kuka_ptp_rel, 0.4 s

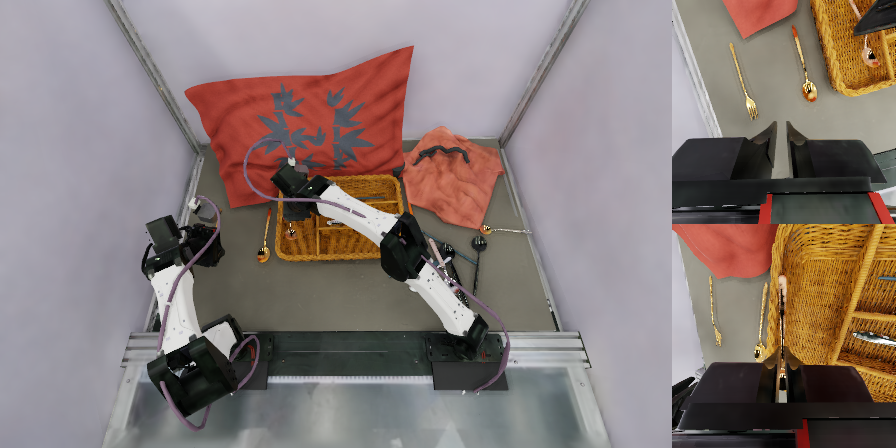R joints 53 142 135 -48 8 46, 363 172 101, 45 36 -82, 15 -93 -33, 4. L joints 27 54 41 -41 29 33, 236 355 137, 68 -19 -71, -26 -97 1, 15. Camera -165 -2 963, 50 4 -86, 0 -100 -4

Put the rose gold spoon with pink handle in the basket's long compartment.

R: PTP_REL {A1 0.17, A2 2.75, A3 1.38, A4 0.03, A5 1.36, A6 -0.04}
R: GRIP(0.0)
L: GRIP(15.1)
